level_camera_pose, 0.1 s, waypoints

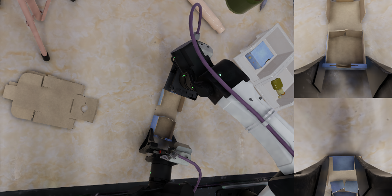R 255 676 74, 7 98 19, 95 -1 -32, 47. L 213 681 -74, 26 35 90, 96 2 -28, 71. Camera 703, 24 97 6, 97 -24 0
R564669268507598519595499468047 L553670231526535590596502472071

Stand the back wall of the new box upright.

R564670265500600498596499471047 L553670231526535590596501472064
